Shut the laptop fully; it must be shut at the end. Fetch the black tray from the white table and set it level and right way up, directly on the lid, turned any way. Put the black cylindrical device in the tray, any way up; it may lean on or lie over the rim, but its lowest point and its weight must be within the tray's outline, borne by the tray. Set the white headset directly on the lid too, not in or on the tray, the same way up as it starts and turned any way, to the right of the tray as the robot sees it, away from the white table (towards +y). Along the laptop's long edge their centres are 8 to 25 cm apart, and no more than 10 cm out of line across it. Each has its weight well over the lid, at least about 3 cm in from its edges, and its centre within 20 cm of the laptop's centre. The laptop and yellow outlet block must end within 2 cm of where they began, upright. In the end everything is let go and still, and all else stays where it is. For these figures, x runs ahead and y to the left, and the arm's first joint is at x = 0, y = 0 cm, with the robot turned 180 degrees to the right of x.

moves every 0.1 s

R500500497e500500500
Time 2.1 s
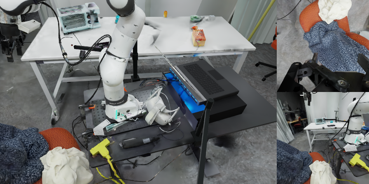C543 R353623437485596477510479403088e484553449

R502499488500497500500e500500502
R504498474501493500500e500500504
R509497457501488499500e500501507
R515496440501483499500e499501510
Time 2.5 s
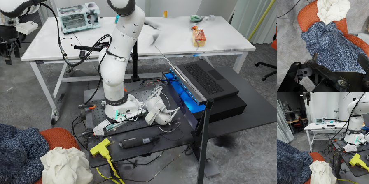C543 R354623430486596477517479404088e484553449

R523494428502478499500e500502513
R532492419503474499500e500503516
R543490412503471499500e500503519
R554489409504468499500e498504522
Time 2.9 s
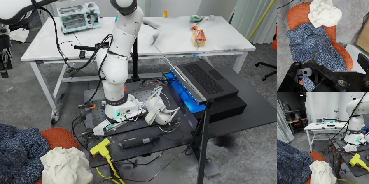C543 R362622403494597476540480411088e482553453

R565488408505465500500e496504524
R575487410505463501500e493505526
R586487415505461501500e490505527
R596487422506460502500e487505527
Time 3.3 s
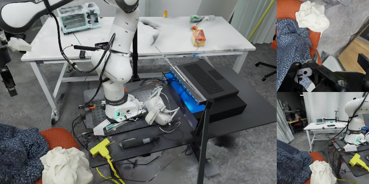C543 R385620373503598479570483431088e479554459

R605487431506458502500e483505527
R611487442506458503500e479506527
R616487453505457504500e475506526
R617486466505457504500e472506524
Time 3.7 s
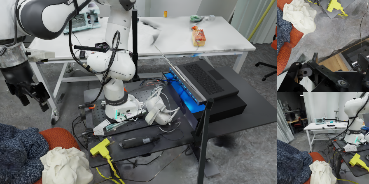C543 R419618352509599487593487465088e473555465

R617486480504458505500e470506521
R614487492504458505500e467506518
R609487504503459506500e466506515
R603488514503461506500e464506512
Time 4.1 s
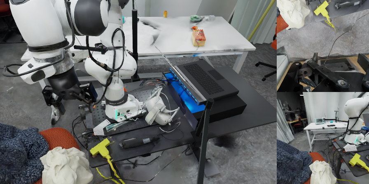C543 R456615347509599494599491506088e464556469

R595488522502463506500e464506508
R585489528502465506500e464506505
R575489532501467506500e466506502
R564490534501470506500e468505500
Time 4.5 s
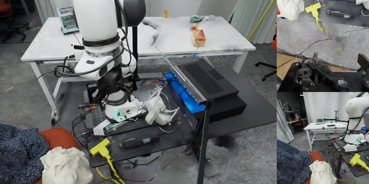C543 R485613353506600499592495540088e455557471

R553490533500473506500e471505498
R542491531500477505500e475504498
R532492528500480504500e479504497
R522493522500485504500e483503498
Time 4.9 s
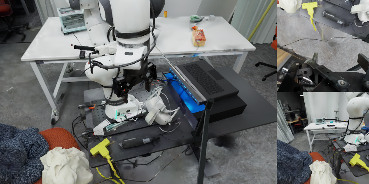C543 R500612362503600500581498559088e448558470

R512493516499489503500e488503499
R503494509499493503500e492502500
R498495506499496502500
R495495504500497502500
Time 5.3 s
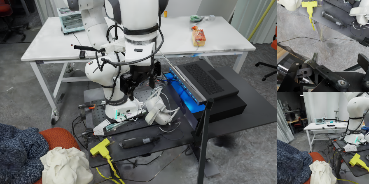C543 R503611364502600500577499564088e446559469

R495496504
R495496503
R495495503
R496495502
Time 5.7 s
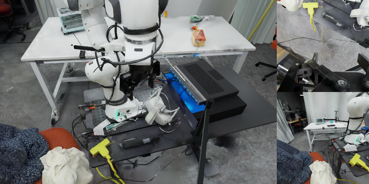C543 R502611365500600500576500565088e446559469

R498496502
R499497501
hold
hold
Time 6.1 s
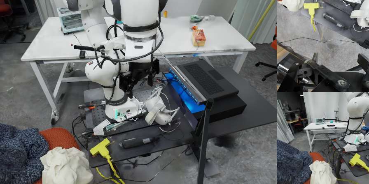C543 R502610365500600500576500565088e445559470

hold
hold
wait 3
R506500513500496500500
R512498526500492499500
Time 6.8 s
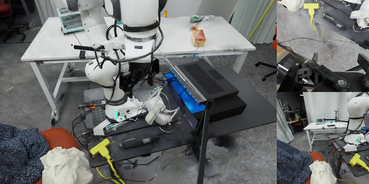C543 R502610366500600501575500567088e445559470

R517497538499488499500
R520496546499487498500
R520498550499486497500
R520499551499486496500
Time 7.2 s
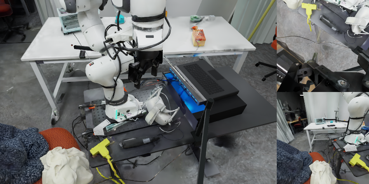C543 R508608377499600500565500576088e440562473

R519500551499486496500
R519501551499486496500
R518501551499486497500
R518502551500486497500
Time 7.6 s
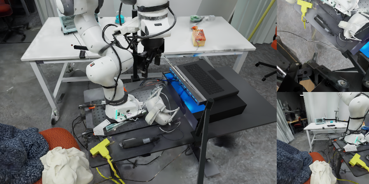C543 R513606391501600500553500585088e434567476

R518502550500486497500
R518502550500486497500
R517502549500486497500
R517502550500486497500
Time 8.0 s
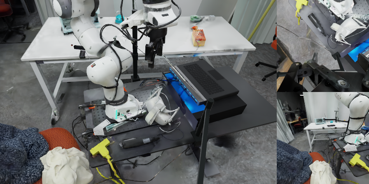C543 R518605405503600500539499592088e428571478

R517502550500486497500
R517502550500486497500
R516502549500486497500
R516502549500486497500
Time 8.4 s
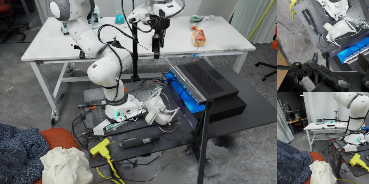C543 R522604419505600500525499597088e424574477

R515502549500486497500
R515501549500486498500
R515501549500486498500
R515500549500486498500
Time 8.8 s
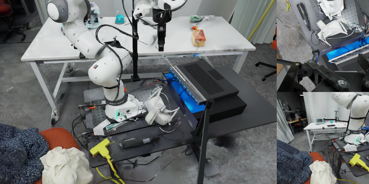C543 R526603433506600500510499600088e420576476

R515499549500486498500
R515498549500486498500
R515498549500486498500
R515497549500486498500
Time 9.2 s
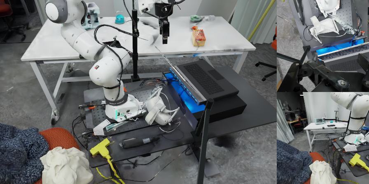C543 R530602447508600501494500600088e417577474

R515498550501486498500
R516498550501486499500
R516498546501487499500
R516499541501489499500
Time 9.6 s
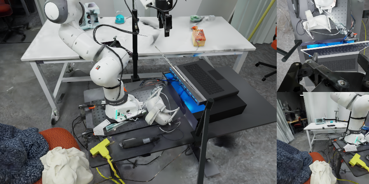C543 R531601461509600501480501598088e416577472

R516499535501491499500
R515501524501494500500
R515501520501495500500
R515501518502495500500
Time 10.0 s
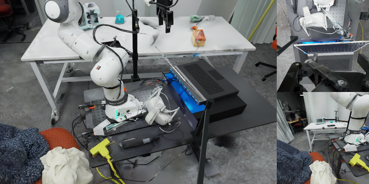C543 R532600467509600501473501596088e416576471

R515502518502496499500
R515502518502496499500
R514502516501497499500
R514502516501497499500
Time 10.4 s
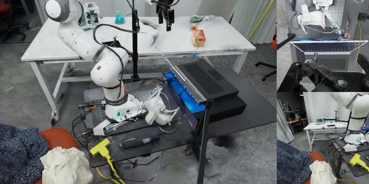C543 R533599471509600502469501595088e417575470

R515502515
R515502515502498499500
R514503512
R514503509
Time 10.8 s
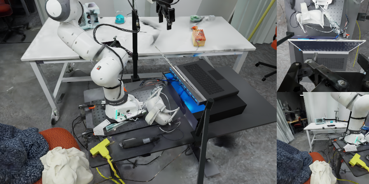C543 R534599474509600502466501594088e417574470

R513504507
R513504506
R512504506
R512504506
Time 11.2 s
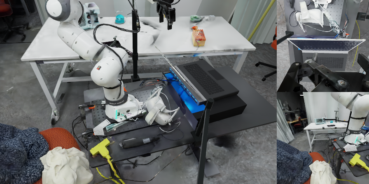C543 R535599474509600503466500594088e418574470

R510504504
R507503502
R504502500
R502500499
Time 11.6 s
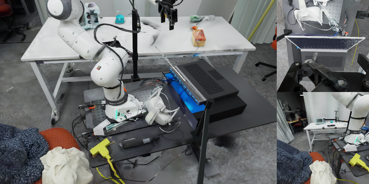C543 R537600476509599504465499594088e419573470

hold
hold
hold
hold
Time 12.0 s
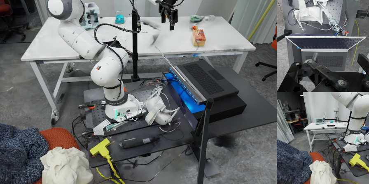C543 R537600475510599504466499594088e419573470

hold
hold
hold
hold
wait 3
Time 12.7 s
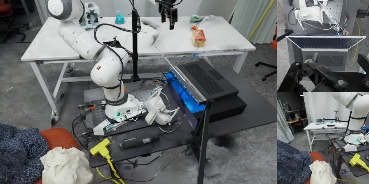C543 R537600475510599504467500594088e419573471

hold
hold
R497516499499500501482
R495531498499499502482
R493544497499499502486
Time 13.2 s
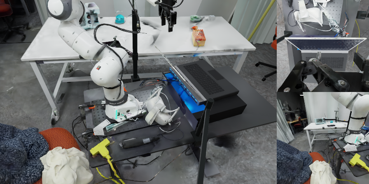C543 R536603475508600503467500594073e418574471

R493551496499499502478
R493553496499499501483
R492552496499498500486
R492552497499497500478
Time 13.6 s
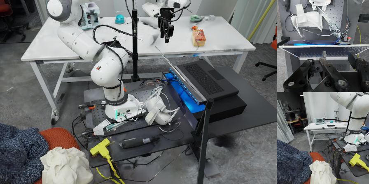C543 R535618474504600502469499595053e416577473

R491552497499497500482
R491552497499497500482
R492552497499497500472
R492553497499497500481
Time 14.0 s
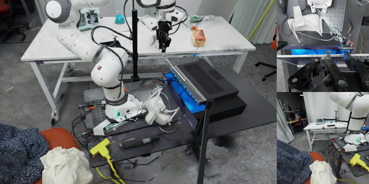C543 R533632473501600501469499595031e413580473

R492552498499497500483
R498551500499496500473e493508502
R505550502499496500482e501502504
R508543503499496500483
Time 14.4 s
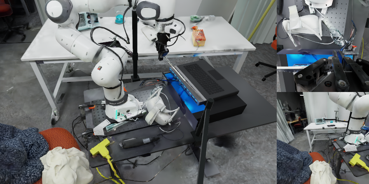C543 R532647474500600500468500595004e413581474

R521524506499497500492
R532507510
R541495515501497500500
R547488519502497501500
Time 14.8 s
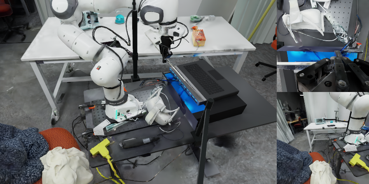C543 R539650475501600498469502595000e418579477

R549486522502497502500
R556483524502496501500
R560482526502496500500
R563482526502497500500
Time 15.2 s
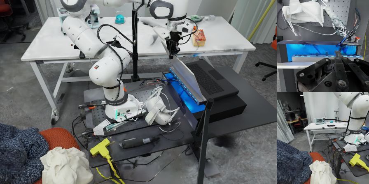C543 R549646479499600498468501595000e430571480

R562482526502497499500
R563485526
R562488526
R561490526
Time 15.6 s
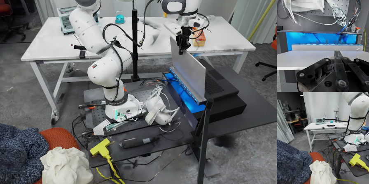C543 R564642484500600498467501594000e444565479

R561493526
R561495527
R560497526
R559501526503498500500
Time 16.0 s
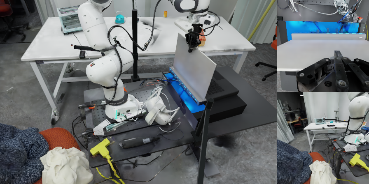C543 R578642489499600497467503594000e460560476

R557504526503498500500
R556505527504499499500
R556505528505499498500e563492465
R555505528505498497500e554505491
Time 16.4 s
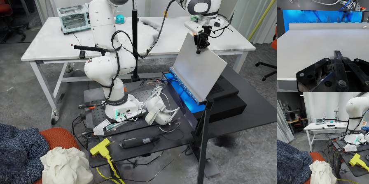C543 R592647493497600497467502595000e478558471

R553505526504498497500
R551509525502498496500
R550515524500498496500
R550522522498497496500
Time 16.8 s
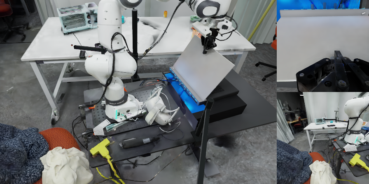C543 R603651498497600503469496595000e489561473

R548529521497497496500
R547533520496497496500
R544535519496497497500
R542538517496496497500
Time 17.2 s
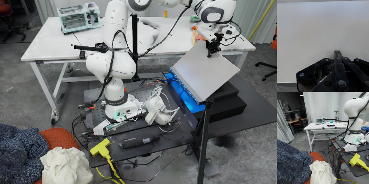C543 R614660502497600503469497595000e499570482

R539540516497496497500
R537540515497496497500
R534541514497497497500
R532542514497497497500
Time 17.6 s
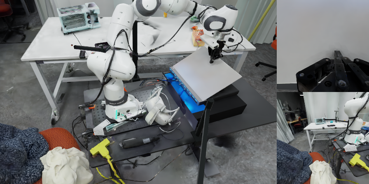C543 R621673505497600502469497595000e507580487

R529540513498496496500
R525534511498496496500
R522528510498496496500e513529514
R519522510499496496500e510525512
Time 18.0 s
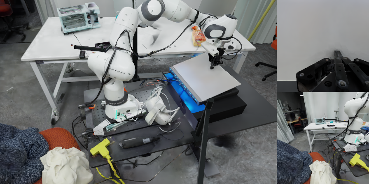C543 R625686506497600501469498595000e512587490

R517519510499496496500
R516511509499496496500
R514508509499496496500
R514507509499496496500
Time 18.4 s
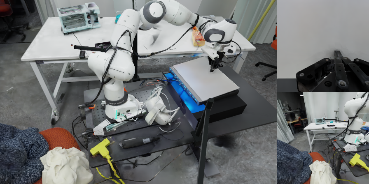C543 R626691506496600501469498595000e514591492

R513504509499496496500
R512504509499496496500
R512504509499496496500
R511502510500496496500
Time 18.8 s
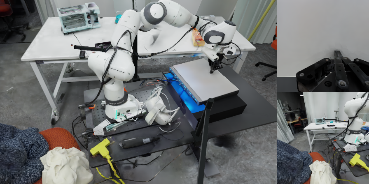C543 R627694506497600500469499595000e515593492

R511501510500497496500
R511500509500497496500
R510500509500496496500
R510501509499496496500
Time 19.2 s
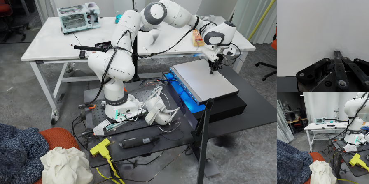C543 R627695506497600500469499595000e515594492

R510503509499496496500
R510504509499496496500
R510505509499496496500
R510505509499496496500
R510505509499497496500
R510505509499497496500
R510505509499497496500
R510505509499497496500
R510505509499497496500
R510505509499497496500
R510505509499497496500
R510505509499497496500
R510505509499497496500
R510505509499497496500
R510505509499497497500
R510505509499497496500
R510505509499497497500
R504484509500497497500
R496462507500497497500
R486443508500498498500
